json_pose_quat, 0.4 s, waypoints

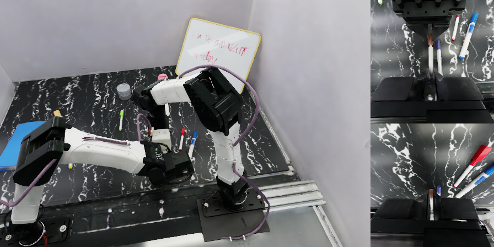R 243 -95 36, 9 -1 -100, -6 -100 1, 11. L 145 -90 41, 76 -4 -65, -7 -100 -2, 11. Camera -304 -102 765, 66 -10 -75, -15 -99 0
{"right": {"position": [0.243, -0.095, 0.036], "rotation": [0.006, 0.999, -0.031, 0.044], "gripper": 0.011}, "left": {"position": [0.145, -0.090, 0.041], "rotation": [0.004, 0.909, -0.034, 0.416], "gripper": 0.011}}

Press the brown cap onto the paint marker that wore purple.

{"right": {"position": [0.207, -0.094, 0.036], "rotation": [0.007, 1.000, -0.029, -0.001], "gripper": 0.000}, "left": {"position": [0.168, -0.091, 0.041], "rotation": [0.004, 0.896, -0.029, 0.442], "gripper": 0.000}}
